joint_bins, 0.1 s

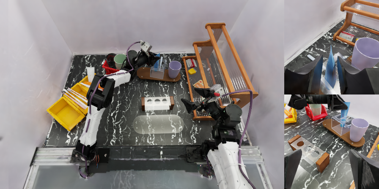R joints -5 27 16 15 -43 3, 244 -212 227, 79 61 5, 61 -79 0, 90. L joints -26 139 101 41 30 -5, 563 -69 166, 56 -83 6, -83 -56 5, 24. Camera -123 11 849, 51 2 -86, 0 -100 -2

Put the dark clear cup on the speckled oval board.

128 128 128 128 128 128 255 128 124 135 117 128 128 64
